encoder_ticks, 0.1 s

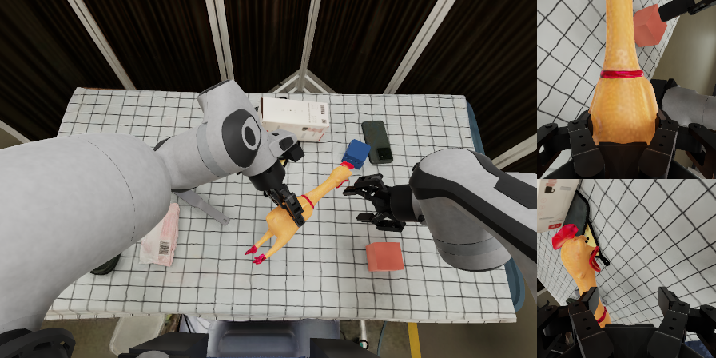R joints 19 -12 -30 -155 50 137 -50, 415 -216 183, 18 59 -79, -64 -54 -55, 66. L joints -9 14 -15 -124 -40 113 6, 387 -67 176, -50 -49 -72, -57 -45 69, 59. Camera 216 -13 835, 36 0 -93, 4 -100 1
2268,1907,1711,290,2615,3605,1477,66,1947,2210,1880,636,1591,3329,2114,59

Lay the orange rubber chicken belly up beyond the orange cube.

2298,1998,1638,331,2824,3479,1193,66,2000,2242,1891,637,1474,3272,2155,19
